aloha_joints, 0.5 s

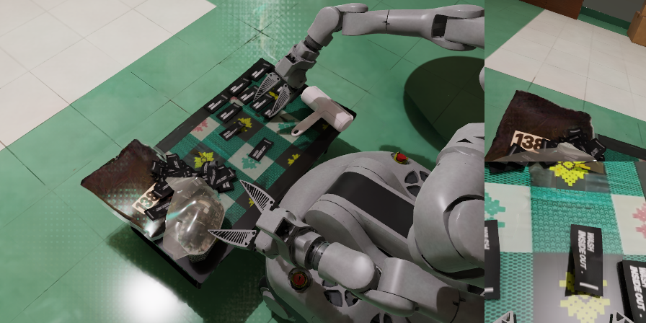R joints -8 -50 -58 -78 9 -7 55, 587 -151 90, 23 53 -82, 97 -6 23, 62. L joints 121 -18 -13 -164 -18 28 -13, 349 277 282, 93 2 -37, 14 -95 29, 119. Camera 21 623 1163, 37 -43 -82, -75 -66 2
[2.107, -0.311, -0.222, -2.860, -0.318, 0.486, -0.221, 0.99, -0.131, -0.880, -1.004, -1.363, 0.154, -0.128, 0.952, 0.52]

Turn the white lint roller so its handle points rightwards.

[2.107, -0.311, -0.222, -2.860, -0.318, 0.486, -0.221, 0.98, -0.097, -1.036, -1.020, -1.679, 0.111, -0.470, 1.057, 0.54]
